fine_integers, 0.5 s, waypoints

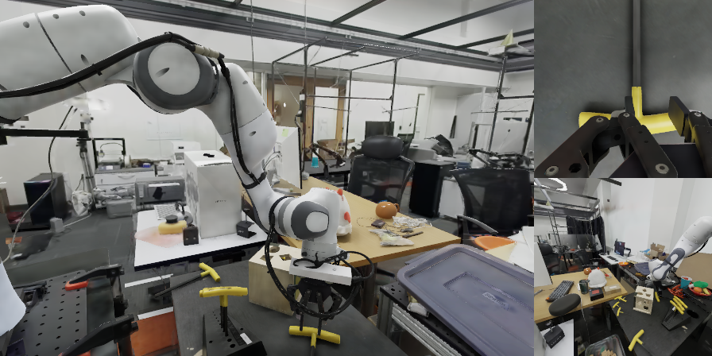R 593 -155 44, -25 -15 -96, -64 77 5, 40. Camera 183 -544 547, 57 80 -21, 82 -58 0
59281,-15506,4422,9773,-26733,829,3978

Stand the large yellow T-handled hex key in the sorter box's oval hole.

59605,-16449,1611,10009,-26807,1228,4022
